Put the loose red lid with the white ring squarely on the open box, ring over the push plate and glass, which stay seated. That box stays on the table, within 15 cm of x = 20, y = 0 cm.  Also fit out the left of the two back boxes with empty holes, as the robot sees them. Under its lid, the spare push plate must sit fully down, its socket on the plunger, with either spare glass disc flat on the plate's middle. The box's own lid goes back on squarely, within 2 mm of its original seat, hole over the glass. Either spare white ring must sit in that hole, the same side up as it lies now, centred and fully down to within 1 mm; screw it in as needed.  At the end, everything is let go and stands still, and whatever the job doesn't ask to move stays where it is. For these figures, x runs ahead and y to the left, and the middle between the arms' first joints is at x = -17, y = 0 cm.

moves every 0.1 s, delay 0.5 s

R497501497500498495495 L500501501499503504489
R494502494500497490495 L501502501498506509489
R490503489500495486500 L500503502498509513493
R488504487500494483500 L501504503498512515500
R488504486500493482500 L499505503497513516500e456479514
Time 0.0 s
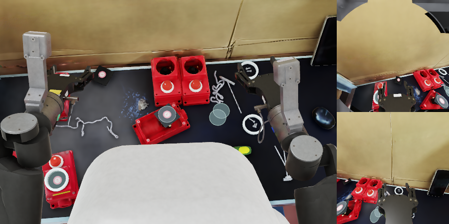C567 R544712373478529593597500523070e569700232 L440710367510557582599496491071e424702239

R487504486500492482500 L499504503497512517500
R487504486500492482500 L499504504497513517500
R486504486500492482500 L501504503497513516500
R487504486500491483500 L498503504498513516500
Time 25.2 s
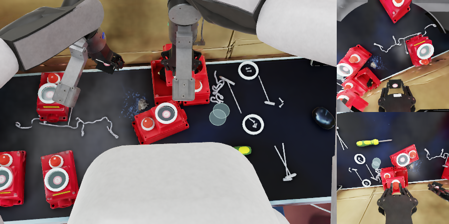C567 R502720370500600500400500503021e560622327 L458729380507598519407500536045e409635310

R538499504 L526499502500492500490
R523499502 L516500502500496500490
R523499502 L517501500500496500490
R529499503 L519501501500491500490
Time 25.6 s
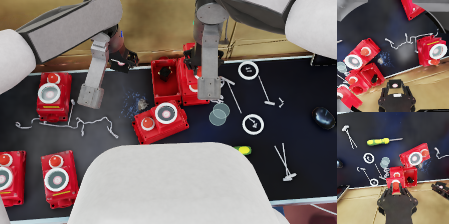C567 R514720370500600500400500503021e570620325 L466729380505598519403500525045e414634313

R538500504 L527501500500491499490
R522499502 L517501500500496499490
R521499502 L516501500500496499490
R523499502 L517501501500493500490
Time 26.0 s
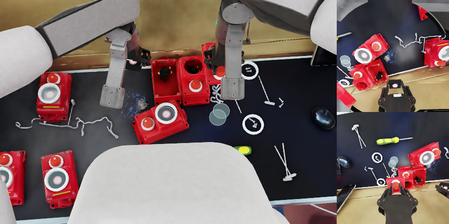C567 R525720371500600500400500503021e578619323 L473728381502598520401499516045e420634315

R526500502e520507492 L520501500500494500490
R520499501e517507493 L516501500500495499490
R513500500 L512501500500496499490
R511500500 L511501500500497500490
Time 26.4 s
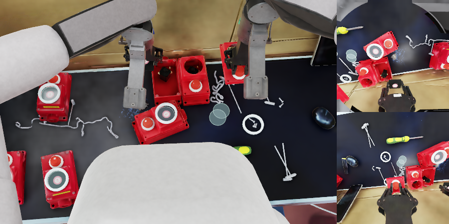C567 R536721371500600500400500503021e585619320 L480728381501598521400500506045e425635317

R509500501 L511501500499497500490
R509500501 L510501500499497499490
R508500501 L508501500500497499490
R508500501 L508501500500497500490
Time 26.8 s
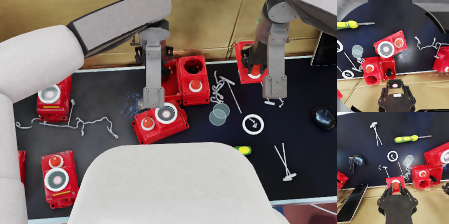C567 R545720372500600500400500503021e591621317 L486728381499598521400500497045e430636318

R508500501 L509501499500497500490
R508499501 L509501499
R505499501 L506501499
R502499501 L503501500e503496501
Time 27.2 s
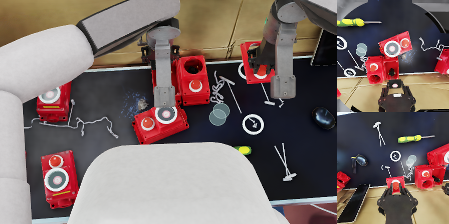C567 R549721372500600500400500503021e593621315 L490728381498598521400500492045e433637318

hold
hold
hold
hold
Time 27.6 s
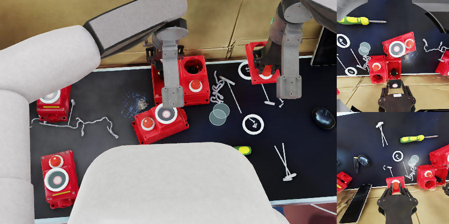C567 R552721372500600500400500503021e594622315 L492728381497598521401499489045e435637319

hold
hold
hold
hold
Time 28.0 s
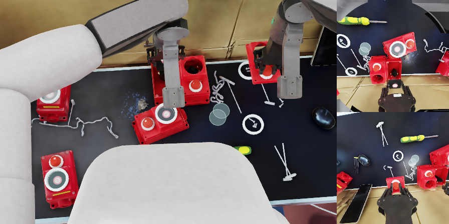C567 R552721372500600500400500503021e594622315 L492729381497598520401500489045e436637319

L500506500
L499512500
L498511498
L499510498
L499510499
L499511499
L499507499
L499505499
L499504499
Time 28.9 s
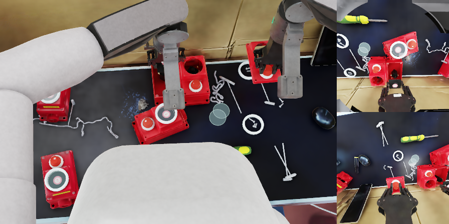C567 R552721372500600500400500503021e594621315 L492732381498598521401500489045e437638319

L499506499
L500507499
L500507499
L499507499
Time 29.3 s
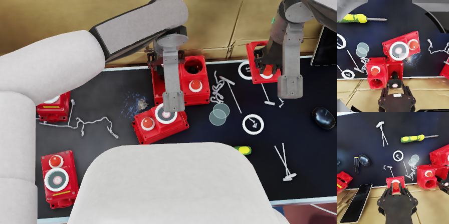C567 R552721372500600500400500503021e594621315 L492734381498598521401500489045e437640319

L499505499
L499503499
hold
hold
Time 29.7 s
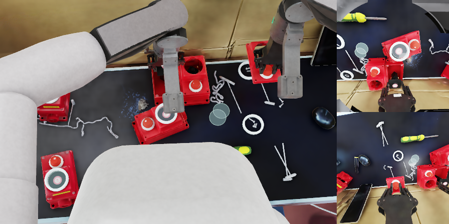C567 R552721372500600500400500503021e594621315 L492736381498598521401500489045e438640319

hold
hold
L500501499500500500514
L500501499500500500510
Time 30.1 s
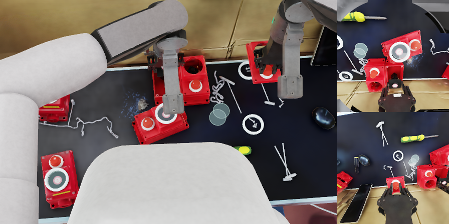C567 R552721372500600500400500503021e594621315 L492737381498598521401500489045e438641319

L500501499500500500506
L500500500
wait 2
L501486500
L502472499
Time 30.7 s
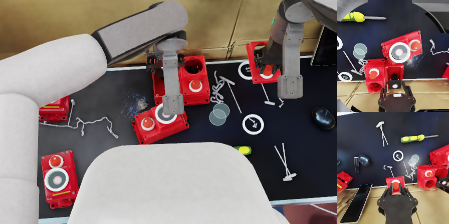C567 R552721372500600500400500503021e594621315 L492738381498598521401500489055e438641319

L514473493501506499500
L524483484501511499500
L527489479500513499500
L528492480501513500500
L530495479502513500500
L531498477501513499500
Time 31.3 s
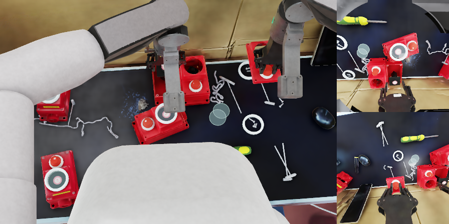C567 R552721372500600500400500503021e594621315 L494731380498598521400500492055e437638319

L529500478501513499500
L529502478502513500500
L529503477501513500500
L525510480501511500500
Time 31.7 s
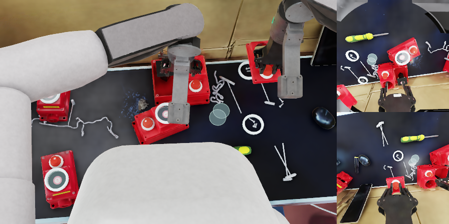C567 R552721372500600500400500503021e594621315 L503728372502598521400500508055e437635319

L519516485501509500500e509518500
L516517486500507500500e507521499
L515514487499505500500
L511509492500504500500
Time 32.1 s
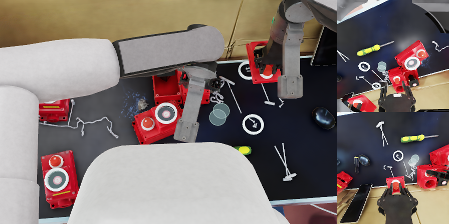C567 R552721372500600500400500503021e594621315 L514729362507597523403501526055e440635319

L507508495
L504508496500502500500e501514498
L505508496e500515498
L505507496500501499500
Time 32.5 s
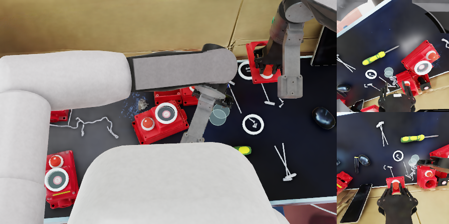C567 R552721372500600500400500503021e594621315 L522734356509597523407500537055e443640319

L504506498
L504506497500501500500
L504506497
L502503499e500510498
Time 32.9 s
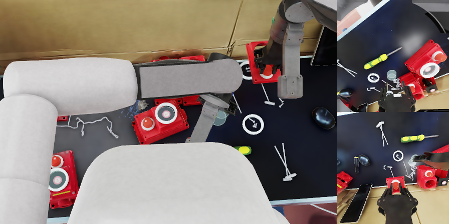C567 R552721372500600500400500503021e594621315 L524738354510597523409500541055e445644319

L501501499e499509498
hold
hold
hold
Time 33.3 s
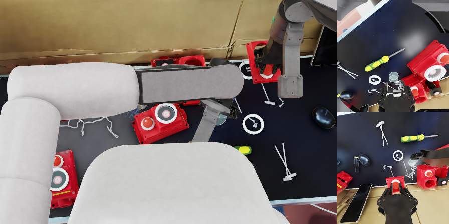C567 R552721372500600500400500503021e594621315 L525740353511597523409500542055e446646318

hold
L500508501500502500500
L501516500
L500519499
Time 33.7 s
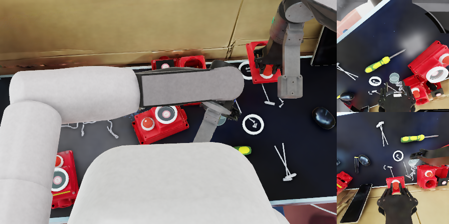C567 R552721372500600500400500503021e594621315 L526741353511597523410500543055e446649318

L501516498500501500500
L501510499e500514496
L501505499e499514496
L501502498
L500501501
L500500501500500500480
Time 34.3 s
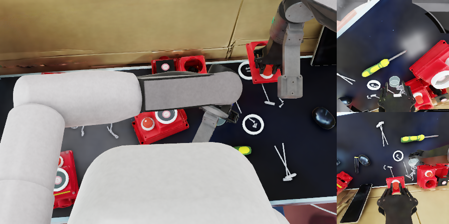C567 R552721372500600500400500503021e594621315 L526746353512597523410500545055e447651317

L500500500500500500480
L501500500500500500488
L501500500500500500494
L501500500500500500494
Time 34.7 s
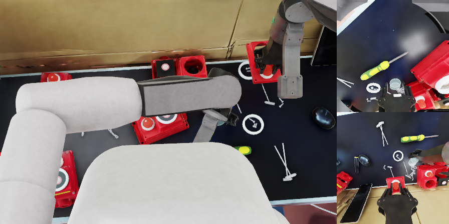C567 R552721372500600500400500503021e594621315 L526748352512597523411500545055e446655316

L500500500500500500494
L500485500500500500504
L500470500
L491457510499497500500
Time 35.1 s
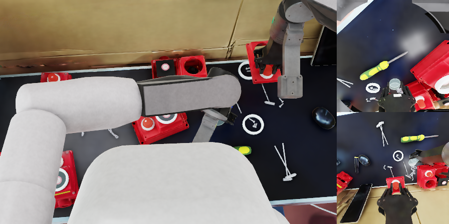C567 R552721372500600500400500503021e594621315 L526748353512597523411500545041e446655316

L480453518498493500500
L474465526498490500500
L473480526498489500500
L471487525497488501500
L480491517498492500500
L480496518499492500500e497486502
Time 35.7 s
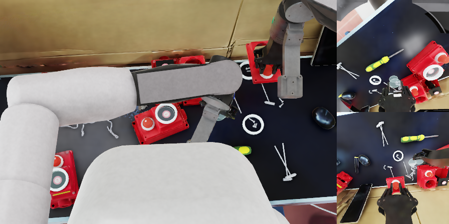C567 R552721372500600500400500503021e594621315 L524736353510597521409501542041e444650317

L475499520497489501500e499486502
L467498528498486503500
L470500525498488502500
L474502521498490501500
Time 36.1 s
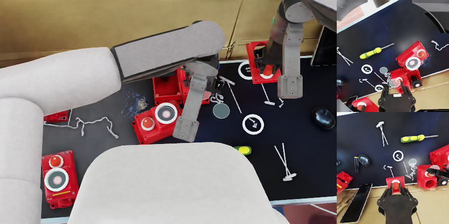C567 R552721372500600500400500503021e594621315 L514728363507598518404502528041e439645318

L478503518498491501500
L482503514498493501500e505494501
L489502509499496500500e505492502
L490501509
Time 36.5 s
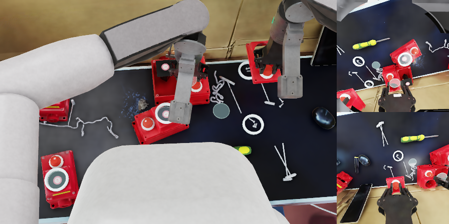C567 R552721372500600500400500503021e594621315 L505728371503599515401501513041e438641319

L492503507
L493504506
L494505504
L494505504499499501500
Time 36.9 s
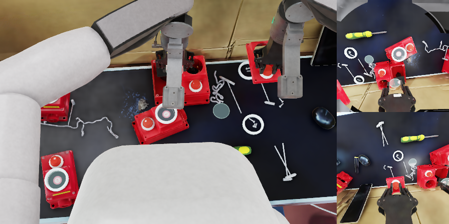C567 R552721372500600500400500503021e594621315 L497729377501599512400501502041e439641319

L494505504
L495505504
L496504503
L498502501
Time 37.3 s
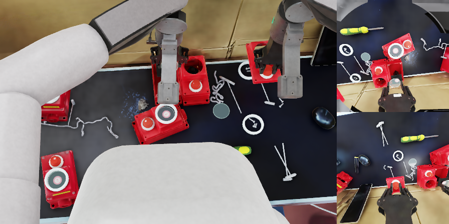C567 R552721372500600500400500503021e594621315 L495730380501599513400501502041e439641319

hold
hold
hold
L500502500
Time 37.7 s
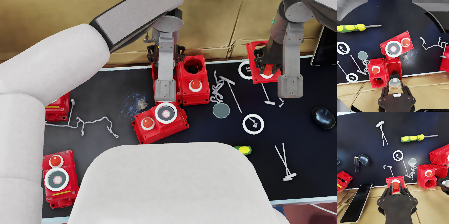C567 R552721372500600500400500503021e594621315 L493732382500599512400500501041e441642319

L500504500
L500505500
L499505500
L499504500
L499504500
L500502500
hold
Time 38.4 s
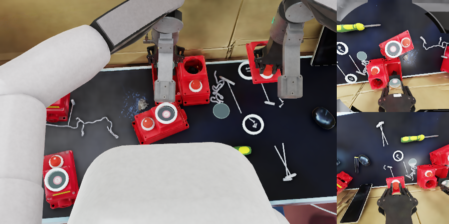C567 R552721372500600500400500503021e594621315 L492733382500599512400500501041e441642319

hold
hold
L500500501500500500514
L500500501500500500512
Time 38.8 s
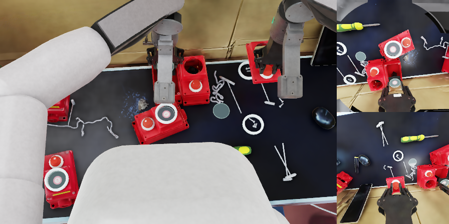C567 R552721372500600500400500503021e594621315 L492734382500599512400500501041e441643319

L500500500500500500508
hold
hold
hold
L498487499
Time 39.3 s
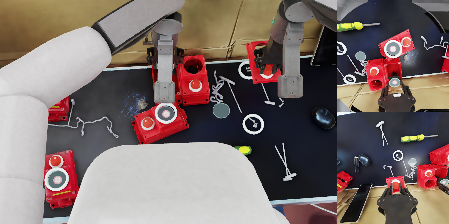C567 R552721372500600500400500503021e594621315 L492734382500599512400500501048e441643319

L497473499
R491500499 L484474498
R481501498 L471485493
R476502498 L464491490
R472502497 L464492490
R470502497 L464493490
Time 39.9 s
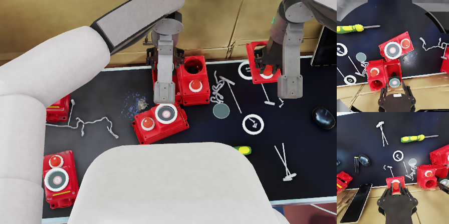C567 R552721372500600500400500503021e594621315 L492732381499599511400499501052e439642319

R468502497 L464494490e468484488
R480502497 L478495494e482485493
R480502497 L477494494
R474503497 L472494491
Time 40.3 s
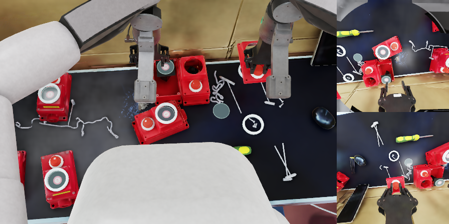C567 R545721372500600500400500504021e591621317 L481726378500599511400500501052e427637317

R467503496 L463494490
R480502497 L477495494
R480502498 L478495493
R475502498 L472494491
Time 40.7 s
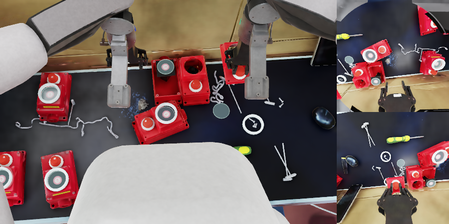C567 R535721371500600500400500504021e585621320 L469724375500599511400500501052e416632313

R467502496 L463494490
R480502497 L478496494
R479502497 L478496493
R473503497 L472494490
